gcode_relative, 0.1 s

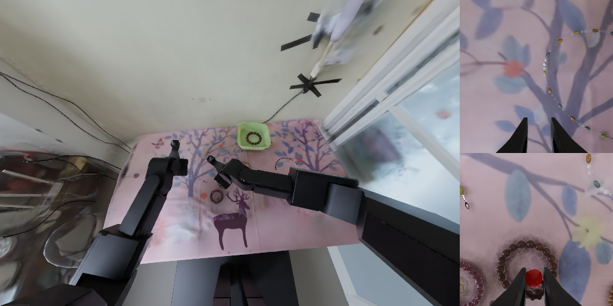R 416 48 35, 17 20 -96, 78 -62 1, 15. L 451 239 73, 37 0 -93, -2 -100 -1, 20. Base. Camera 218 25 612, 50 0 -87, 0 -100 0

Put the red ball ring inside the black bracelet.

T1 G91 G1 X0.8 Y0.1 Z-1.5 A0.0 B0.0 C0.0 S0.0
T2 G91 G1 X0.0 Y0.0 Z0.0 A0.0 B0.0 C0.0 S21.1
